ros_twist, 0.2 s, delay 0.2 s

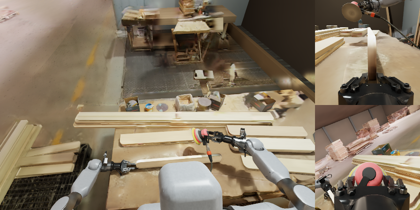R 518 -307 227, 49 85 -17, 74 -51 -43, 62. L 429 176 13, -1 -98 -21, -100 1 0, 19. Camera -99 48 1164, 70 -4 -71, -8 -100 -2

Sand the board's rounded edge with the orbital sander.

right_twist: {linear: {x: -0.151, y: -0.204, z: -0.043}, angular: {x: -0.01, y: 0.07, z: -0.05}}
right_gripper: {position: 0.022}
left_twist: {linear: {x: 0.000, y: 0.000, z: 0.000}, angular: {x: 0.00, y: 0.00, z: 0.00}}
left_gripper: {position: 0.000}
